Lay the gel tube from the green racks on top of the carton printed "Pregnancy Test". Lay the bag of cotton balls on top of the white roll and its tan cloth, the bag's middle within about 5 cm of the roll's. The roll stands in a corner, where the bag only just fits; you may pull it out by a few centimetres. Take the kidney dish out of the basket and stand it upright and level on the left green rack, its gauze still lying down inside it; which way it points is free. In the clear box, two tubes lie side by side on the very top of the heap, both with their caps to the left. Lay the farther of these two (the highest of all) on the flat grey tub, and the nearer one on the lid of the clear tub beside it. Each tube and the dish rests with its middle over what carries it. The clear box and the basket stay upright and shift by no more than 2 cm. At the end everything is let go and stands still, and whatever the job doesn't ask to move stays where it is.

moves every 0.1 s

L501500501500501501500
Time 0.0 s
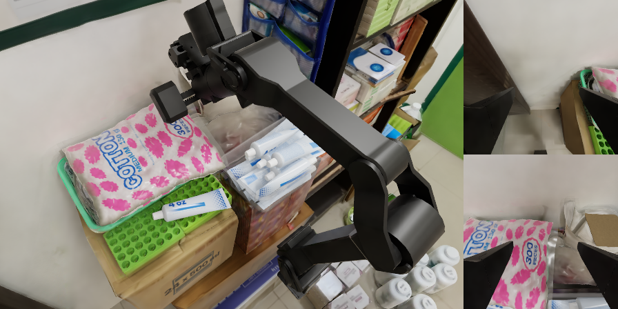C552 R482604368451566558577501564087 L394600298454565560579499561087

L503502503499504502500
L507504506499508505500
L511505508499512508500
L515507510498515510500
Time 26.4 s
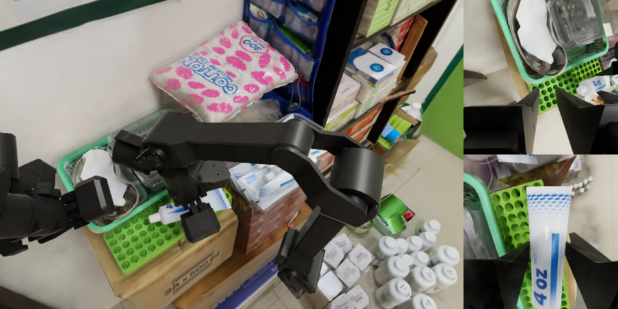C552 R483648327504599516543512411041 L439628313517589542591470527021

R500486496503494506490
R500486496503494506490
R499486495503494506490
R499487495503494506490
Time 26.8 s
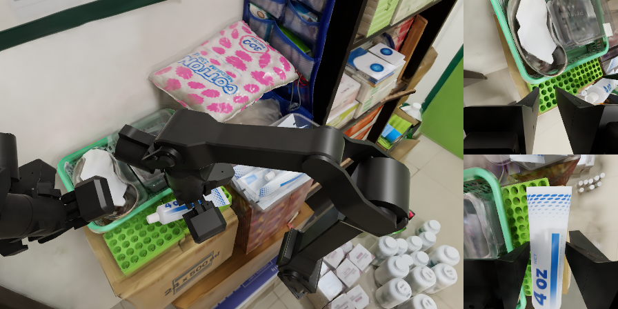C552 R483642325494598519549520415041 L439628313517589542591470527021

R500487496503494506490
R500486496503494506490
R501485497504493507490
R502486497504493507490
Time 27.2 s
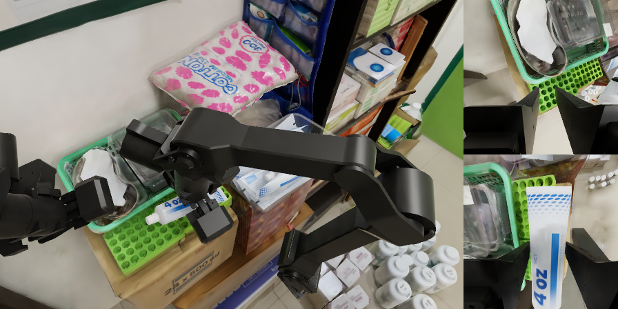C552 R483638324485596522554527420041 L439628313517589542591470527021

R504486498503493506490
R504486499503493506490
R505487501504493507490
R507488502504494507490
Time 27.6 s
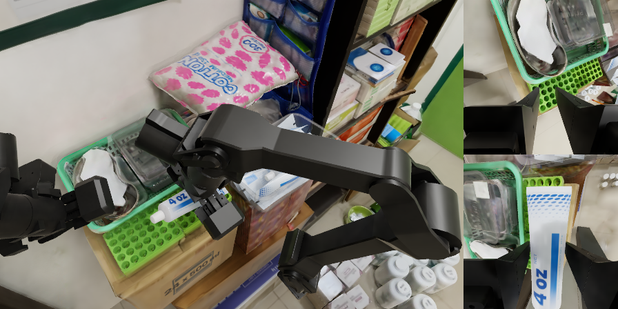C552 R484632324473593525559537428041 L439628313517589542591470527021

R508488504504495506490
R509489504503494505490
R510491505503494505490
R510491506503495505490
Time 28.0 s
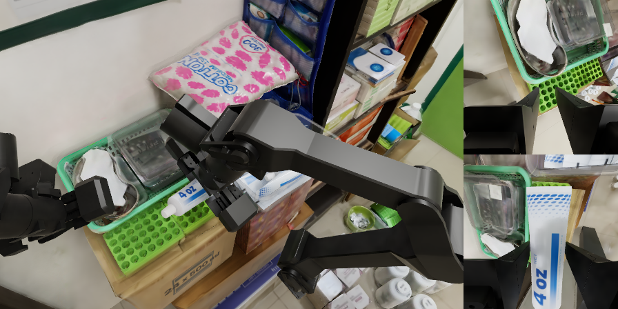C552 R488627325464589526561544434041 L439628313517589542591470527021

R508494506502496504490
R506495504502497503490
R505496503502498502490
R505496503501498502490
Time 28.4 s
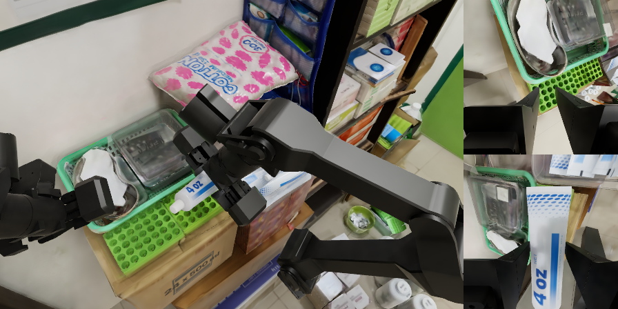C552 R490625327459587527561548437041 L439628313517589542591470527021

R505497503501498502490
R504497502501498502490
R503497502501498502490
R503497502
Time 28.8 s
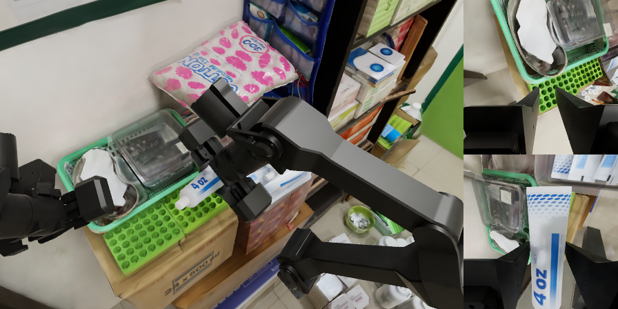C552 R492624328456586526562550439041 L439628313517589542591470527021

R504498501501498501490
R503497502
R503497502501499502490
R503498502
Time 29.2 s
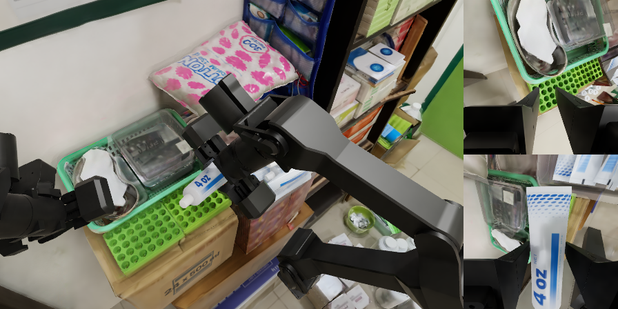C552 R493623329454585527562552441041 L439628313517589542591470527021

R504498502501498501490
R504498502501498501490
R503497502501498502490
R503497502
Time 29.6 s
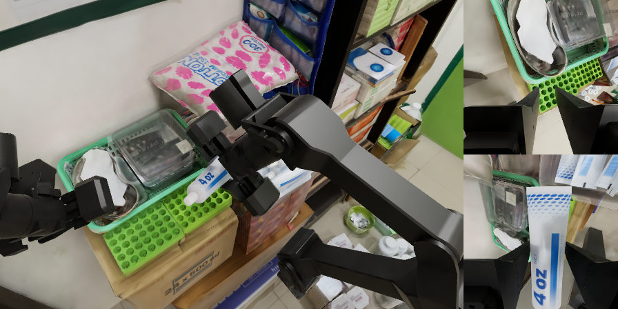C552 R494622330452584526562554443041 L439628313517589542591470527021

R503498501
R501499501
R500499500
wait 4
R501500503501501501490
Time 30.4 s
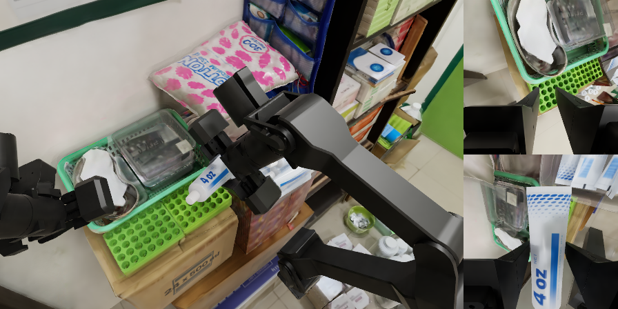C552 R495622330451583526562554443041 L439628313517589542591470527021

R503498511502504501490
R508497521504509500490
R514495532506514500490
R521494541507518500490
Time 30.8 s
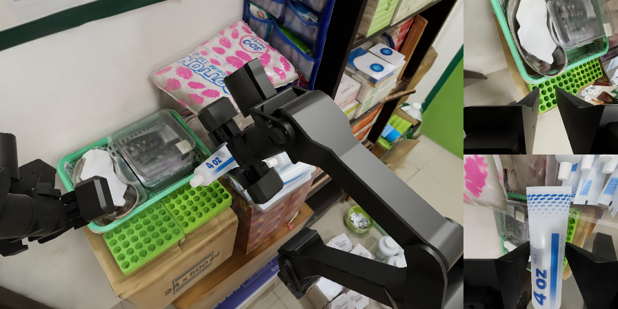C552 R499621340456581538553558438041 L439628313517589542591470527021

R529492547508522499490
R538490551509525498490
R549489552510528497490
R559488549511530496490
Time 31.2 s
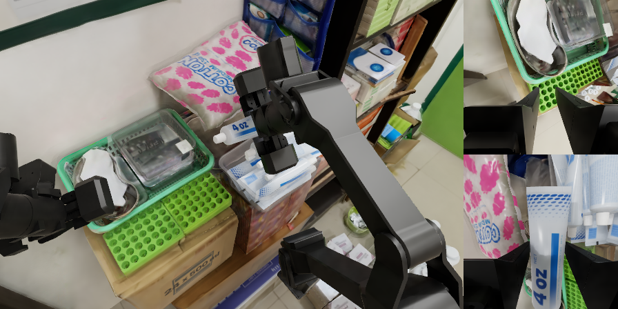C552 R515617360476576560531565431041 L439628313517589542591470527021

R570486545511531495490
R578485538510532495490
R584485528509533494490
R587485517509533493490
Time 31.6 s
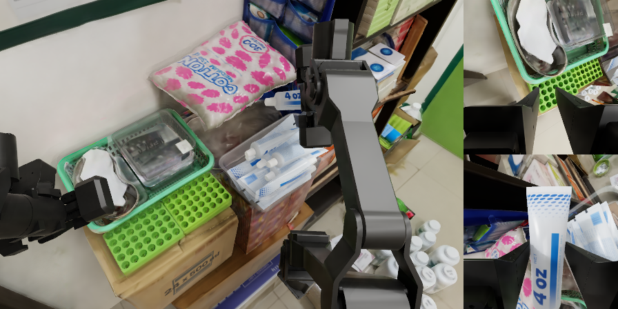C552 R547612374512567573506573432041 L439628313517589542591470527021

R588485506508532492490
R585485496507530492490
R579486488505528493490
R571487482504525493490
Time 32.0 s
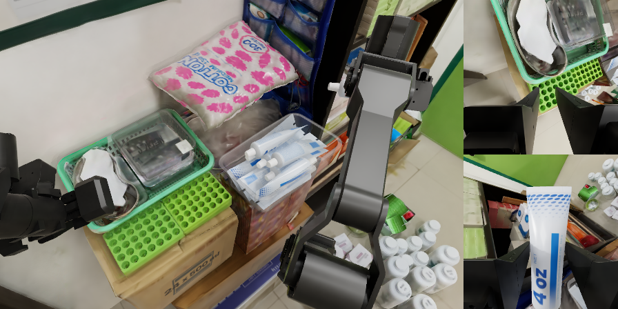C552 R580606373548558566487579440041 L439628313517589542591470527021

R559489480503522494490
R548491480502518495490
R534493484502513496490
R520496489501507498490
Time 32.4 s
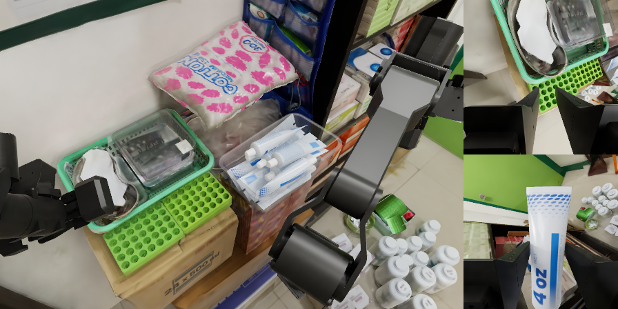C552 R598603366565552555480582447041 L439628313517589542591470527021

R508499495500503499490
hold
hold
hold
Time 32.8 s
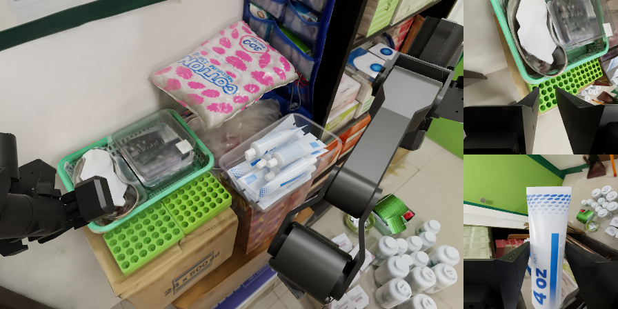C552 R599603365566552554479582447041 L439628313517589542591470527021

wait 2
R500504507500498501490
R498514526500492505490
R495527548501485509490
R488539565501479513490
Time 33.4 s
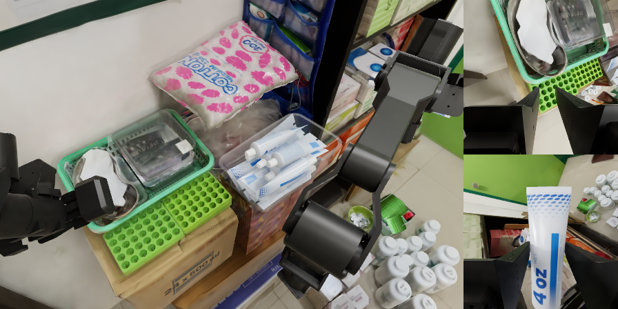C552 R598611378554557562479580444041 L439628313517589542591470527021

R482549570501477515490
R477553567501477516490
R475551557501479515490
R477541543501483513490
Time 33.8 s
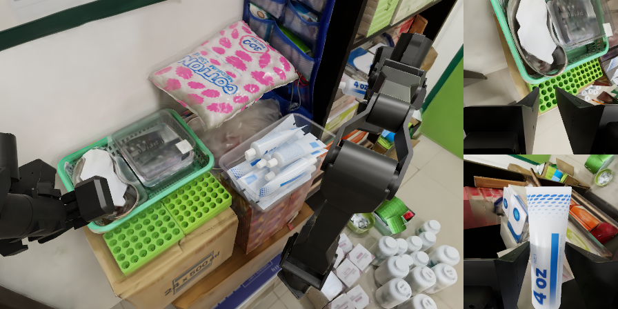C552 R588632402520564574479577439041 L439628313517589542591470527021

R484527525501489508490
R493510510501495504490
R499501502
hold
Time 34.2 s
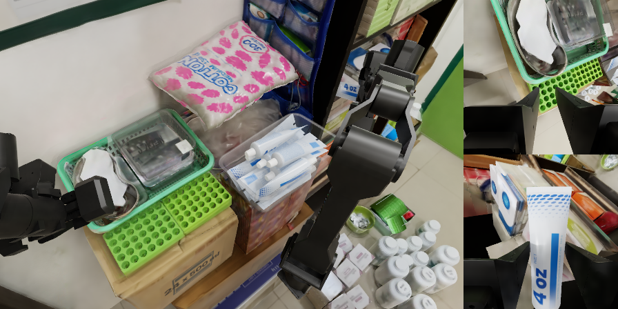C552 R586636406511564576479576439041 L439628313517589542591470527021

hold
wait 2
R498500503501498498490 L503503504499500503500
R495501506502495495490 L505506509497499505500
R493502508502494494490 L506507511495499506500
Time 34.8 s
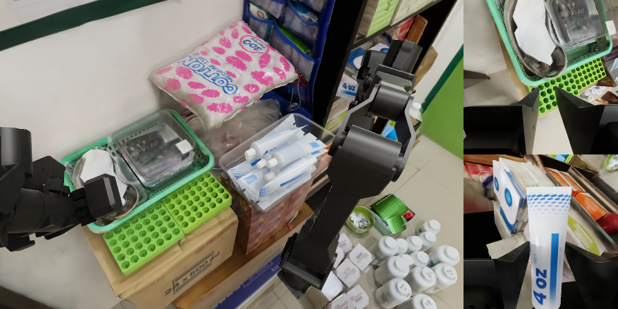C552 R585636407511562578484578439041 L440629316512591540593475528021

R494503509502493495490 L506507510495499506500
R495502509502494495490 L506507510495499507500
R494501509502494495490 L506508510495499507500
R493501508502493494490 L506507511495499507500
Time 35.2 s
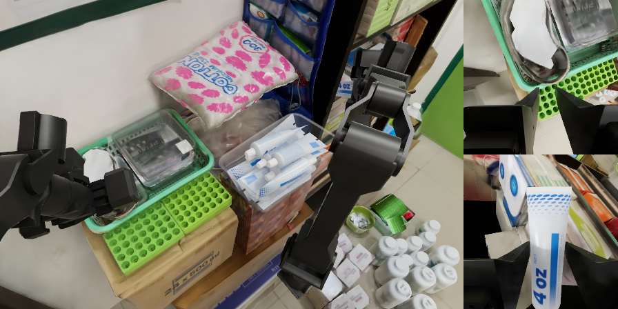C552 R582637411508559580495581441041 L443632320503594534594486530021

R493502508502493494490 L507507510496499506500
R494502508502494495490 L505507510496498506500
R494502508502494495490 L505507510495499506500
R494501508503493495490 L506507511495499507500
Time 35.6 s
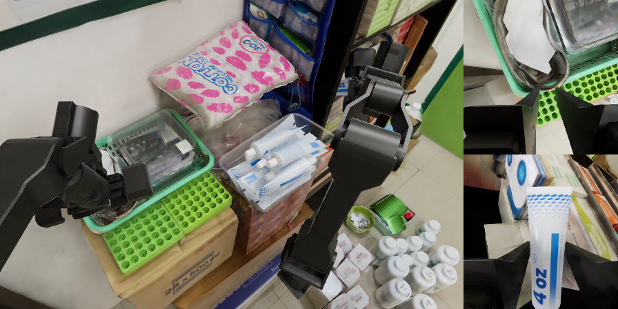C552 R580637414505556583506582444041 L445635324495596528595496531021

R494501508502493494490 L506508510495499507500
R494502508502494494490 L506507510496499507500
R494501509502494495490 L506507510495499506500
R494501509503493495490 L506507510495499506500
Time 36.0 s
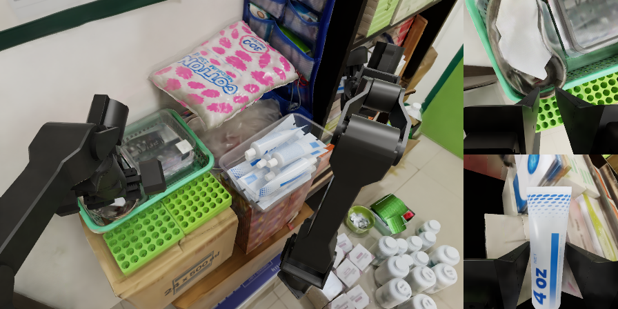C552 R578638418501553585517583447041 L448638328486597521594507532021

R494501509502493495490 L506507510495499506500
R496501506501496496490 L506508510495499507500
R498500503501498498490 L506508510495499507500
L506507510496499507500
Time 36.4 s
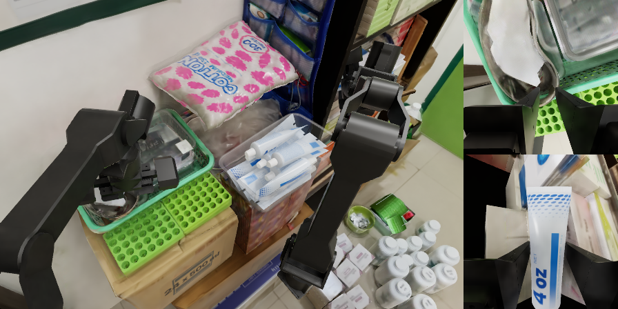C552 R576638420498552586524583450041 L451641332476596515593518532021

L506507510496499506500
R499502499500500500520 L504509509496499505500
R499502499499500500520 L502511508496500505500
R500500500500500500519 L499514505498500503500
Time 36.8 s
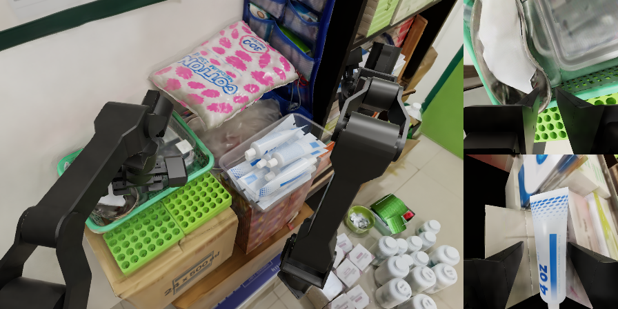C552 R576638420498552586523583450060 L452645336470595510591526531021

L497514503
L496514502
L495514502
L496512501
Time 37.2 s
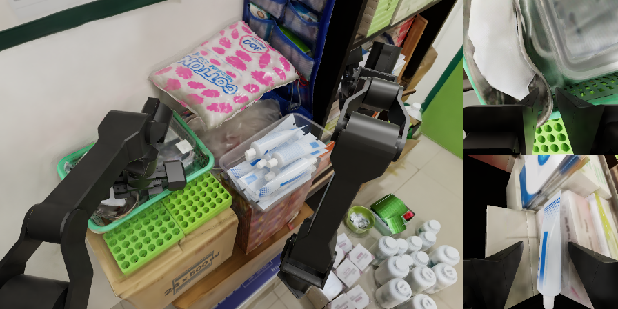C552 R576638420498551586524584450060 L451649336469595510591526532021

L497509501
R501499496 L498505500
R503499491500501500500 L499502500
R504498489500503500500 L500501499499500500480
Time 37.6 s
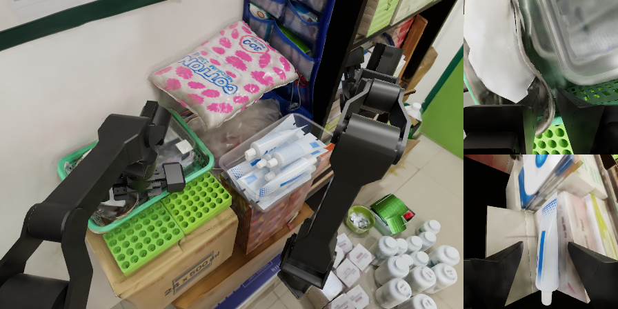C552 R577638417499552586523584450060 L450651337469595510591526532014

R504499489500503500500 L500501499499500500480
R505497490500503500500 L500501500500500500493
R505497490499503500500
R505497490499503500500
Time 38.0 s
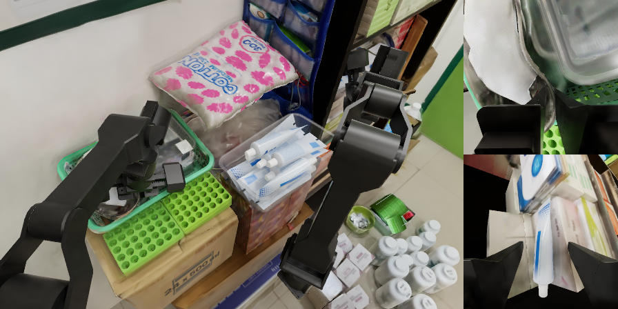C552 R578637414502552586522583449060 L450651337469595510591526532005

R504498489499504500500
R505497489499505501500 L500495500
R505497489499505501500 L500490499
R505497490498505501500 L501487499
